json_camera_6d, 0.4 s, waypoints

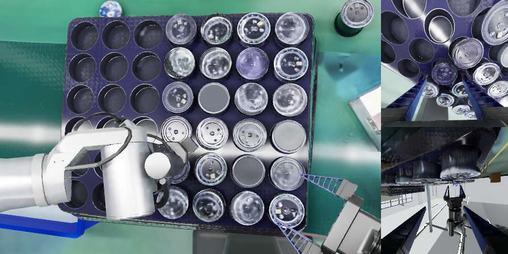R 192 137 659, -77 -43 47, -49 87 -1, 96. L -40 87 751, 14 6 99, 74 -66 -7, 92. Camera 901, -16 -7 -98
{"right": {"position": [0.192, 0.137, 0.659], "rotation": [0.408, 0.240, 0.881, -0.493, 0.870, -0.009], "gripper": 0.096}, "left": {"position": [-0.040, 0.087, 0.751], "rotation": [-0.653, -0.745, 0.140, 0.744, -0.665, -0.065], "gripper": 0.092}}

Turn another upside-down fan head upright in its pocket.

{"right": {"position": [0.192, 0.137, 0.659], "rotation": [0.409, 0.240, 0.881, -0.494, 0.870, -0.008], "gripper": 0.096}, "left": {"position": [0.114, 0.092, 0.712], "rotation": [-0.640, -0.738, 0.215, 0.742, -0.666, -0.076], "gripper": 0.092}}
